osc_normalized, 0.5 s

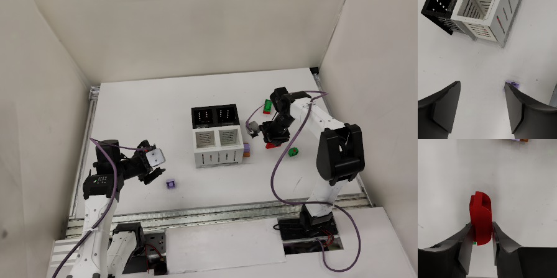R 322 -245 89, -2 26 -97, 99 12 1, 23. L 223 194 204, 47 -75 -46, -88 -35 -33, 62. Camera -184 49 966, 53 -3 -85, -10 -100 -2

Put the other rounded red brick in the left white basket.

[0.031, 0.496, 0.504, 0.009, -0.119, -0.044, 0.71, 0.000, 0.000, 0.000, 0.000, 0.000, 0.000, -0.45]
